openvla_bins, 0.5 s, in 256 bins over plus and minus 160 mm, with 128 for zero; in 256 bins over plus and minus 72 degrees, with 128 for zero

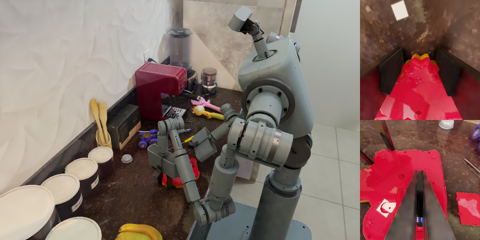R 9 190 1305, -74 60 30, -13 -56 82, 0. L -67 281 1242, 1 83 56, -77 -36 53, 48. Camera 948, 0 -83 -56

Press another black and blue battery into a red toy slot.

127 132 130 128 128 128 0 128 128 128 128 128 128 9
